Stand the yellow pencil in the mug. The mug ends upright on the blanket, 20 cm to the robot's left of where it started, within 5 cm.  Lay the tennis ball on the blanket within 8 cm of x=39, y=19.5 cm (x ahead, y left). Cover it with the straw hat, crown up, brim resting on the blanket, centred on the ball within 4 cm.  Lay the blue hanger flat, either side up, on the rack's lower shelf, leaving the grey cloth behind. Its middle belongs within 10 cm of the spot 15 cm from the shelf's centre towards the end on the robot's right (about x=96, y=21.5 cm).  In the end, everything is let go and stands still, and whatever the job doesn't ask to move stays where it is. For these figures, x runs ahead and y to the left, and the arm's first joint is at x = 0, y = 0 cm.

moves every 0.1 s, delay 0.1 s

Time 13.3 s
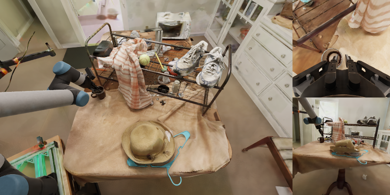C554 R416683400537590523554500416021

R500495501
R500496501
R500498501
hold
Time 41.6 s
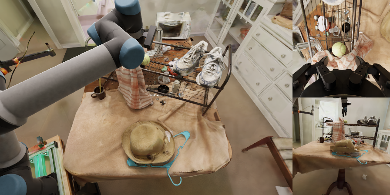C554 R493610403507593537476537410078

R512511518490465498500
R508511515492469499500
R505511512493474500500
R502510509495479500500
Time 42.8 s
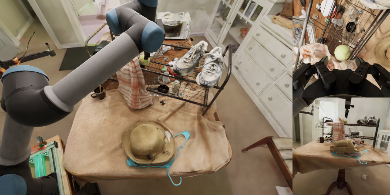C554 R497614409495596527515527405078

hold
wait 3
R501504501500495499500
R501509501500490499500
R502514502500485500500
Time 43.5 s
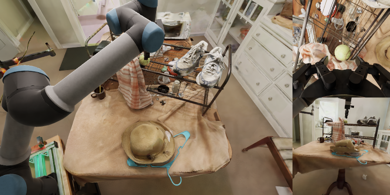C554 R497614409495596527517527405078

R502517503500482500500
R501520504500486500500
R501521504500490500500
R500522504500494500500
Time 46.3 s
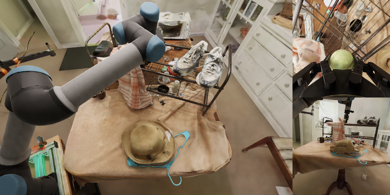C554 R496626412491596526532527409060

R503480497
R503481497
R503481497
R503487497
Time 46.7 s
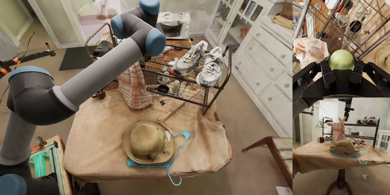C554 R496620411491596526532527409060

R502493498
R502499499
R502503500
R502505500
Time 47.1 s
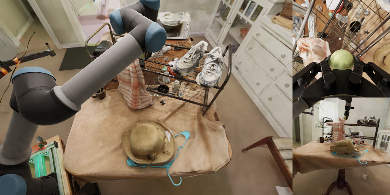C554 R496616411491596526532527409060

R502506500
R502506500
R502505500
R501503500
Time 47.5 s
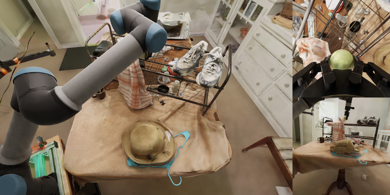C554 R496617411491596526532527409060

hold
hold
hold
hold
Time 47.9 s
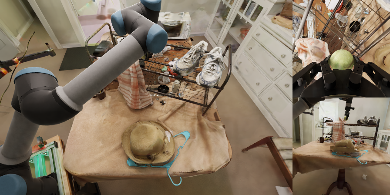C554 R497618411490596525532527409060

R500499499
R501499496501501499490
R503498491502502498490
R505497485502503496490
R506496478503504495490
R505497470503505494490
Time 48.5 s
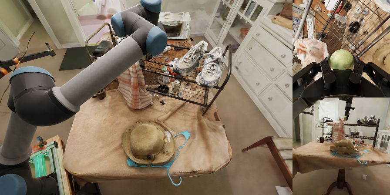C554 R498618409492596527531528409060

R503498463504506493490
R500501456504507492490
R496504451505507492490
R491507446505508491490
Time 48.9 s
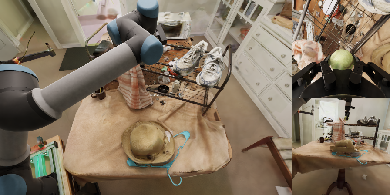C554 R499619400499595530528529408060

R486511443505508491490
R481514442505508491490
R477517442504507491490
R474519444504507491490
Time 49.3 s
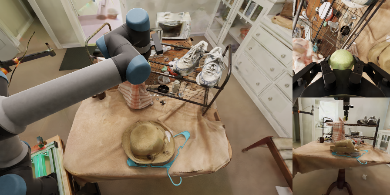C554 R495622386508594534524531408060

R473519448504506492490
R474518454503506493490
R477515463503505494490
R482511472502504496490
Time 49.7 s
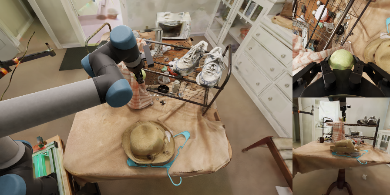C554 R489627375515592536522532408060

R488507482501503497490
R492503489
R496500494
R498499497
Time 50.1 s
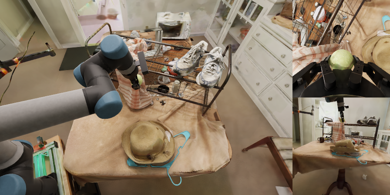C554 R487629371518592536521532408060

R499498498
R499498499
R499498499
hold
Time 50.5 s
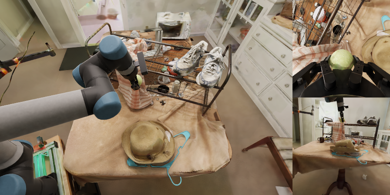C554 R486629370519591536520532408060

hold
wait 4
R497507500499499501490
R486526497497499502490
R470552493494498504490
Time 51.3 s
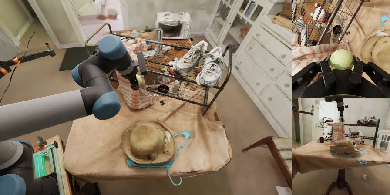C554 R486629370518592536520532407060

R449582486490497506490
R427608477486495507490
R437591479488496506490
R421602470485495507490
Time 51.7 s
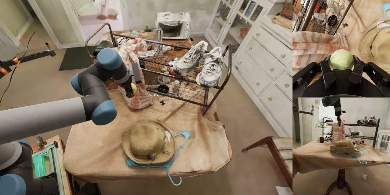C554 R474649366513595528521525405060

R408609459483494507490
R424587465487495506490
R412593455485494506490
R406591447484494506490
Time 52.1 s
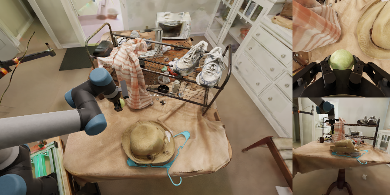C554 R454673358507598517524515404060

R425571457488495505490
R422568452487495505490
R429557454489495504490
R441546461490496503490
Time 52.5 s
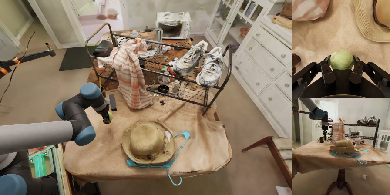C554 R435691347502600506527505404060

R458532472493497502490
R474519482496498501490
R486510491
R493504496
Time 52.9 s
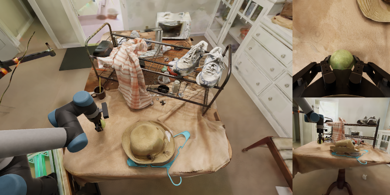C554 R425698340500600500529500404060

R497502498
R498501499
hold
hold
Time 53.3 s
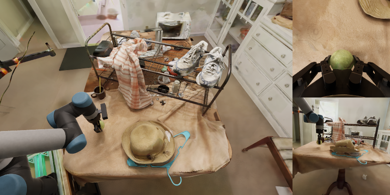C554 R424699340500600500530500405060

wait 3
R501506501
R501511501
R501517501
R501521501
R500520500
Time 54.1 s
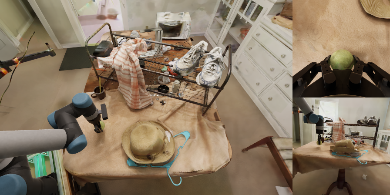C554 R425701340500600500530500405060

R500517500
R499513500
R499510500
R499507500
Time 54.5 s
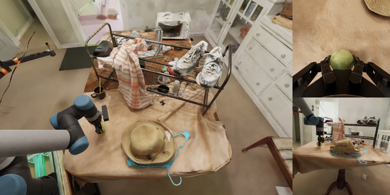C554 R425705340500600500530500405060

R499506499
R499504499499500501517
R500503499499500501517
R500503499499500501517
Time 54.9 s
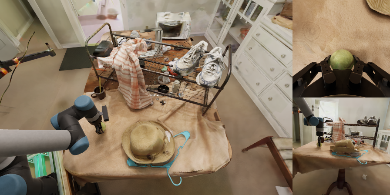C554 R425706340500600500530500405060

R500502500500500500517
R500502500500500500517
R501501500500500500505
hold
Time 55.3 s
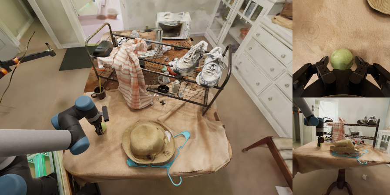C554 R425706340500600500530500405077

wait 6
R500493500
R500487500
R500481501
R500478501
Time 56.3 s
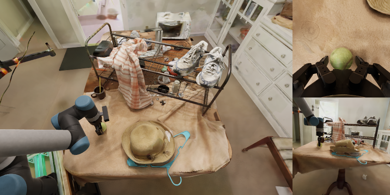C554 R425705340500600500530500405077

R500476501
R500475501
R500474501
R500474501
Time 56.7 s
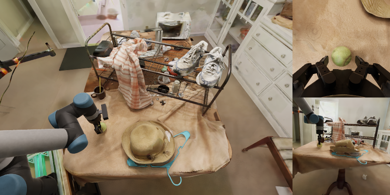C554 R425699340499600500530500405077

R500479500
R500479500500501500460
R500478500500500500460
R500477501500500500460
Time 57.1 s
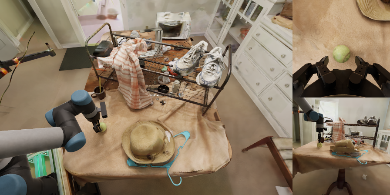C554 R425694340499600499530500405077

R500475501
R500479501501500499460
R500485501501500499469
R500490501501500499482
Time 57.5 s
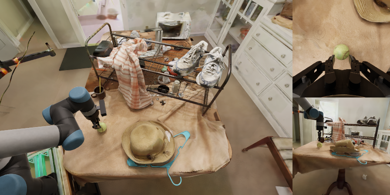C554 R425689340499600499530500405037

R500494501500500500487
R500497500500500500491
R500498500
hold
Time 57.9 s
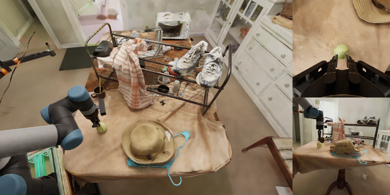C554 R425688340500600500530500405024

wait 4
R508498495500502500500
R529492481499505500500
R558484458497510499500
R585474430495515500500
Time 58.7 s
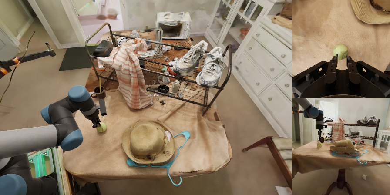C554 R428687337500600499528499404023

R603466401493519500500
R584471415494516501500
R582467398493517501500
R573466390493517502500
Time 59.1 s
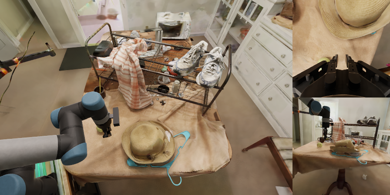C554 R451680317499600494514494401023

R554473412495513502500
R545474412495513502500
R532480429497510502500
R521486449498507502500
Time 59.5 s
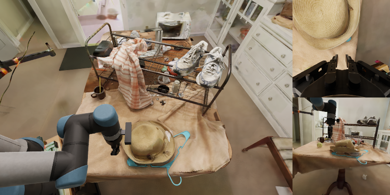C554 R464673295497599490502490401023

R512491468499505501500
R506495482
R503497491
R502499496
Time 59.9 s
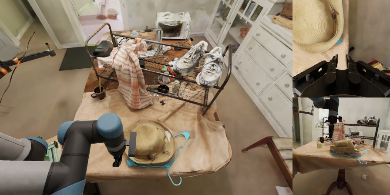C554 R467671287495599489499489401023

R501499498
hold
hold
hold
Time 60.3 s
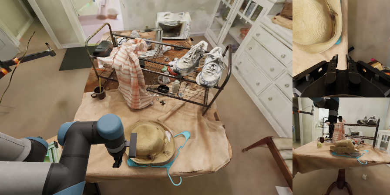C554 R467670287495599489498489401023

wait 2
R501501501500504500500
R503502501500509499500
R506502501501515499500
R508503501501521498500
R511504501501527498500
R513504501502533497500
